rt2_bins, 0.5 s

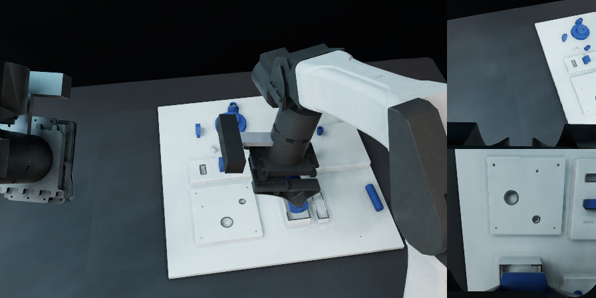R 330 -180 67, 1 18 -98, 100 -1 0, 55. L 297 169 178, 59 -16 -79, -26 -97 0, 30. Camera -112 -3 708, 64 -9 -76, -15 -99 -2

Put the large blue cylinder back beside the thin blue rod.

0 124 84 129 126 118 130 106 128 128 128 128 128 128 153
